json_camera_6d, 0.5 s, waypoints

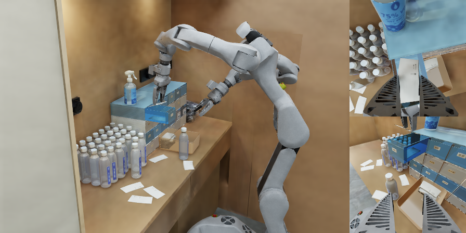R 148 -27 2202, -71 70 -3, -35 -32 88, 77. L -98 -92 2082, -16 86 49, 61 -30 73, 52. Camera 991, 0 -94 -34
{"right": {"position": [0.148, -0.027, 2.202], "rotation": [-0.605, -0.638, -0.477, -0.353, -0.322, 0.879], "gripper": 0.077}, "left": {"position": [-0.098, -0.092, 2.082], "rotation": [-0.774, -0.417, 0.476, 0.611, -0.298, 0.733], "gripper": 0.052}}

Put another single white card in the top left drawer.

{"right": {"position": [0.148, -0.027, 2.202], "rotation": [-0.604, -0.637, -0.478, -0.354, -0.323, 0.878], "gripper": 0.076}, "left": {"position": [-0.094, -0.042, 2.108], "rotation": [-0.776, -0.414, 0.477, 0.611, -0.302, 0.732], "gripper": 0.048}}
